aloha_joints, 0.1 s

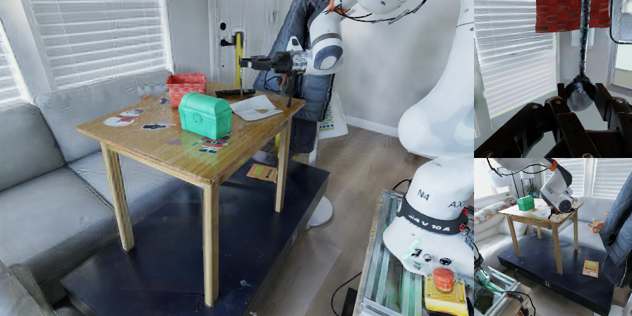R joints -62 14 25 -120 98 106 -134, 636 -195 135, 81 59 1, -59 81 2, 34. Camera 137 678 361, 44 -73 -52, -86 -51 1
[-1.075, 0.253, 0.434, -2.099, 1.705, 1.845, -2.338, 0.39]

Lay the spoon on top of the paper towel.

[-1.097, 0.218, 0.392, -2.115, 1.565, 1.856, -2.307, 0.00]
